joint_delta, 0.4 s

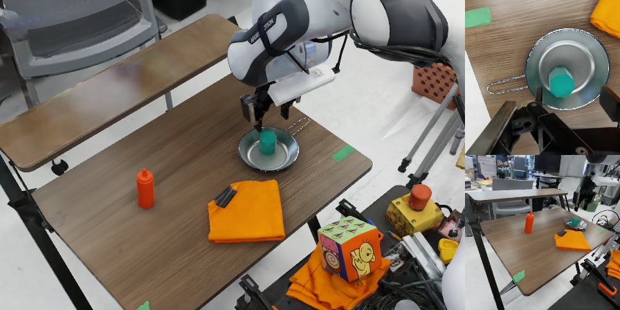R joints -8 33 -5 -112 2 144 -7, 601 -138 105, -1 -1 -100, 11 99 -2, 66. Camera -71 518 1030, 52 -42 -74, -63 -77 0

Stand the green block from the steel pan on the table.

R485532510525514514481501
